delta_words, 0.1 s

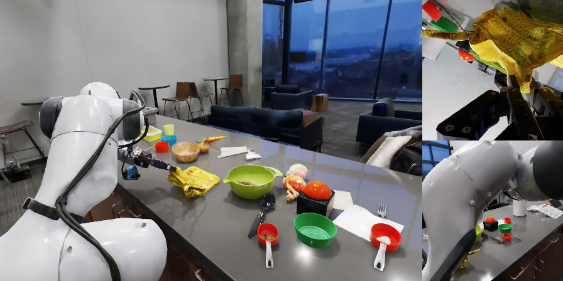R -182 425 892, 93 34 -16, -2 47 88, 16. Camera 537, -2 32 95, 100 6 0

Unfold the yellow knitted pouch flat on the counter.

R left 11 down 10 near 17 cw 3 tipright 2 close 16
